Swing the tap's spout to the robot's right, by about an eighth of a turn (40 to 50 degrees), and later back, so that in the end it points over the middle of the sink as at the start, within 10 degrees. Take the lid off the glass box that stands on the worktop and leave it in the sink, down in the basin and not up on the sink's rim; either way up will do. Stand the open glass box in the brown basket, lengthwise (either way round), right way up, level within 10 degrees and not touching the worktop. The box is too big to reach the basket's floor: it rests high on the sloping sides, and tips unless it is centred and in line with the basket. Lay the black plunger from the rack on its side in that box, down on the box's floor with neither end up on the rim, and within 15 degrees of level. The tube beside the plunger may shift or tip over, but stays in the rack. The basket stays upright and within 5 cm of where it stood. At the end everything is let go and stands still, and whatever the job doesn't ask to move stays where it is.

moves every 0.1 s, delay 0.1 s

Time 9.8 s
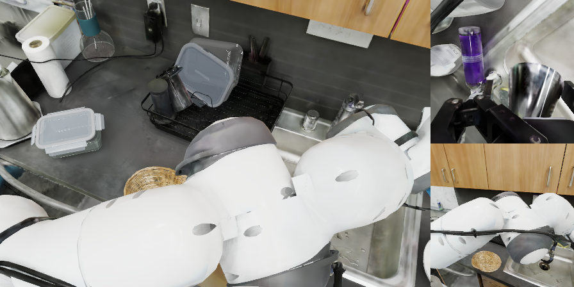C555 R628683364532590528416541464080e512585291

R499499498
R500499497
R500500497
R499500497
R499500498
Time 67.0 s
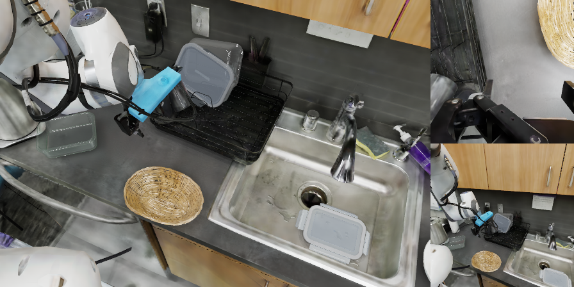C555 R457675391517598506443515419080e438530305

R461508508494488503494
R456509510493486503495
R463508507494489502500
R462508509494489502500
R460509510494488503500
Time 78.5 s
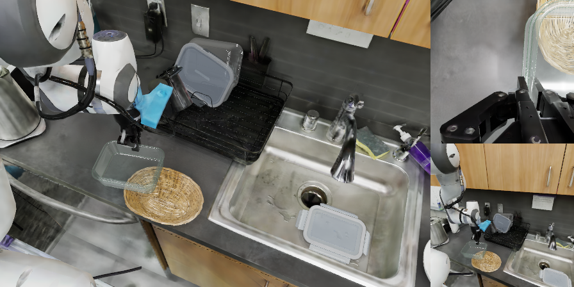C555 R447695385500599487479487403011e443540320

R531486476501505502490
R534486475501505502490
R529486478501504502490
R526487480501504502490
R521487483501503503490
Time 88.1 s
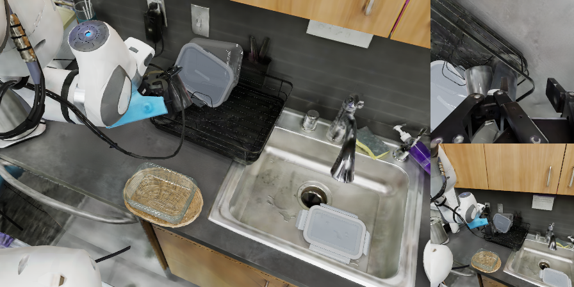C555 R454669403509592538402515487052e435531305

R499508523514524501505
R501507523515524500509
R503507522515524500506
R505507522515524499509
R505507523516524499505
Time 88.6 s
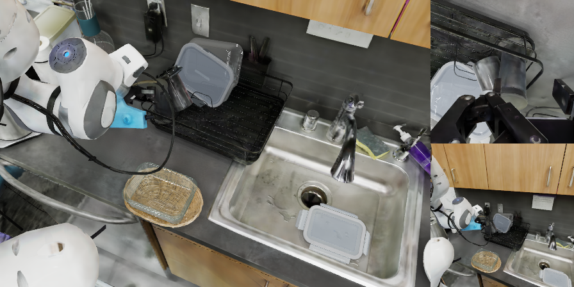C555 R452670408516586548402510515063e426534311

R506505524515523498509
R506505525514520498505
R505504524512517498500
R506502524512516498505
R506501523512516497505
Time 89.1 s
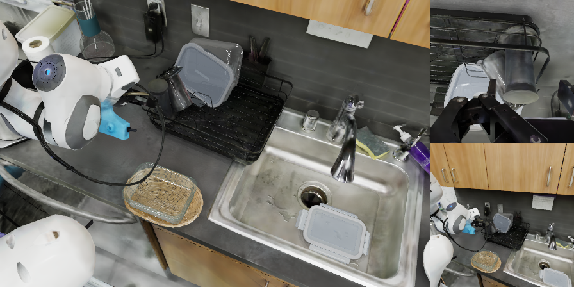C555 R451671411528580554409504541073e414541317

R505500523512516497500
R503500520510511497500
R502500518507506496500
R504499515505503496500
R506498513504502496500
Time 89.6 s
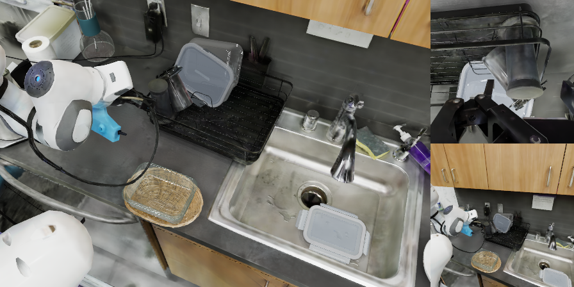C555 R452673414535575556416499554078e406546320

R504497512504501497500
R503497511503501497500
R502498509502501497500e488509503
R501500507
R499501504
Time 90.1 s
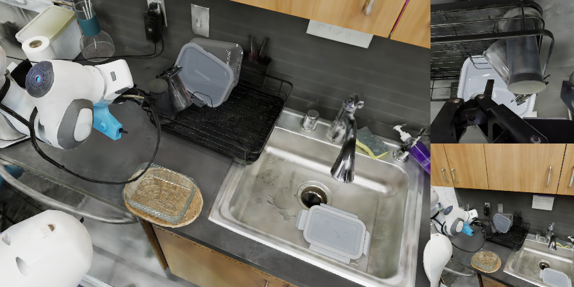C555 R453671417538572558416500555078e404548321

R499502501
hold
R501499498
R501498499
R500499499
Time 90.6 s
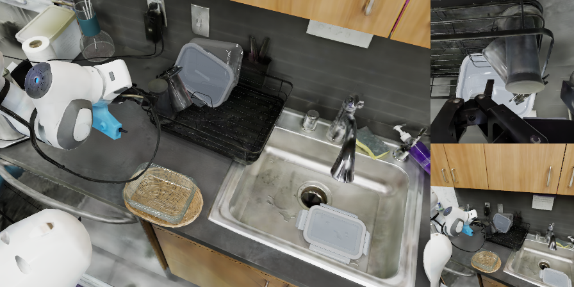C555 R453672418539572558417501555078e402550321

R499499498
R498499498
R498499498
R498499498
R498499498
R498499498
R498500498
R499500498
R499501497
R499502497
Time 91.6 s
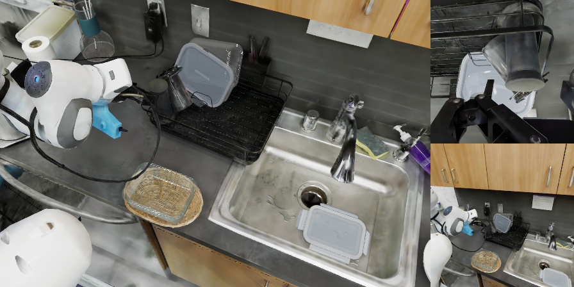C555 R453671418539572558417500555078e402550321

R499502498
R499502499
hold
hold
hold
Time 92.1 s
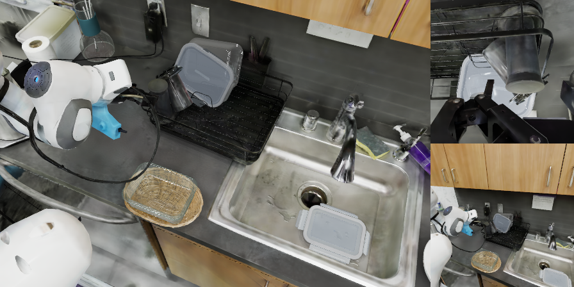C555 R453672417538572558417500555078e403549321

hold
R506510509
R511521518
R516528525
R517526526
R517527526
R512527524
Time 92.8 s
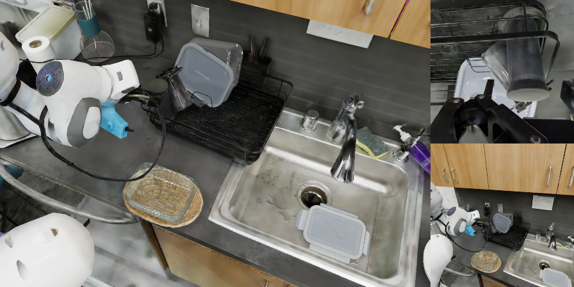C555 R456676421537574557416500554078e406552325

R509526523
R508524521
R508521519
R508519517
R507517516
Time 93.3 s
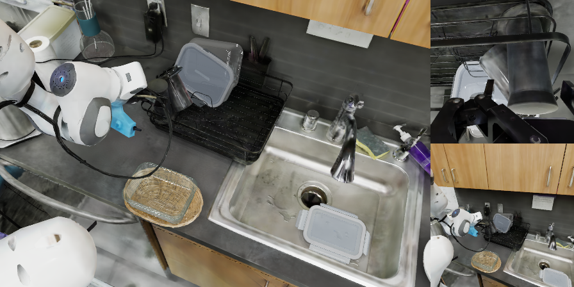C555 R458682426537574556416501555078e407558331

R506516515
R506516515
R506516514
R505514512e494520511
R504512510e493518509
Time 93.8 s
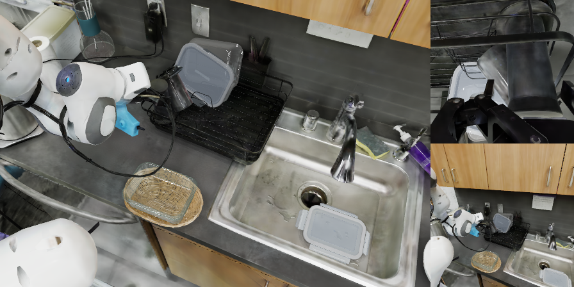C555 R459684428537574556416501555078e408560333

R504511508
R504509506
R503508506502500499460
R502507506502500499460
R503506506502500499460
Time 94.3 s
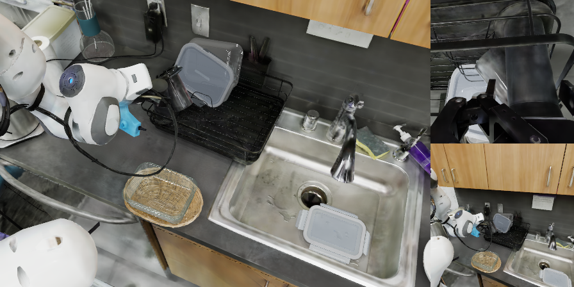C555 R460686429537574557416500555065e408562335

R503504505502500499460
R501502503502500499460
R500502501501500499460e495505501
R499502500500500499460
R499502499
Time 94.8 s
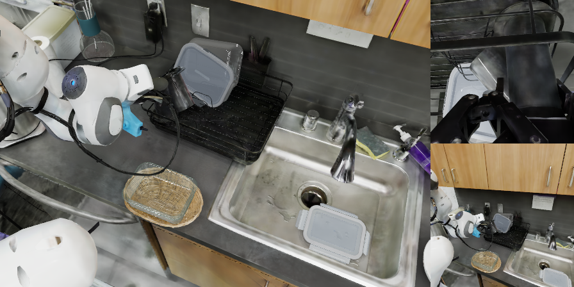C555 R461687431538572558417500555057e407564335

R499502499
R499502499
R499502499
R499502499
R499502499
R499502499
R499502499
R499502499
R499502499
R499502498
R499502499
R503495499
R508488499
R509473499
